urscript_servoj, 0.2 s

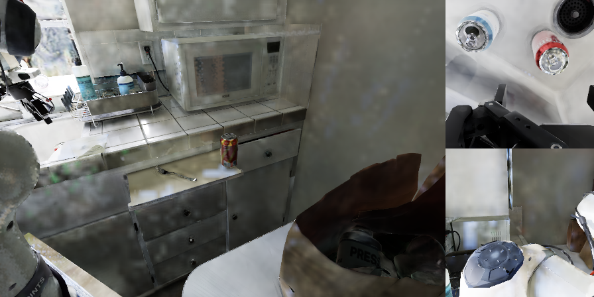R joints 41 45 31 -76 -36 113 82, 386 635 250, 17 -6 -98, 7 100 -4, 88. Camera 1 -410 576, 76 42 -50, 47 -88 -3
servoj([0.7079, 0.7927, 0.5361, -1.3189, -0.6244, 1.9737, 1.4298])
rq_move(1)

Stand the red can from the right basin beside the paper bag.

servoj([0.7830, 0.9133, 0.4831, -1.2045, -0.6682, 1.9878, 1.4863])
rq_move(0)
